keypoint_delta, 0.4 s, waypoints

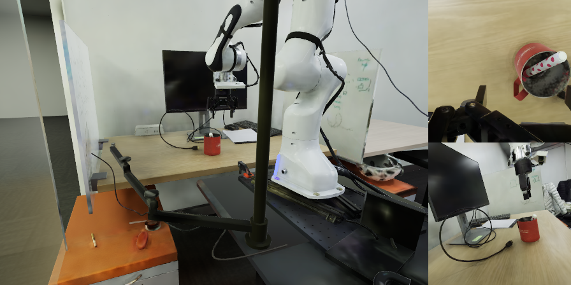R 41 204 1153, 1 100 -1, -97 0 -24, 88. Camera 385, 0 27 96, 100 -1 0

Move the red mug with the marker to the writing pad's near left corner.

R491508501500500501499499503
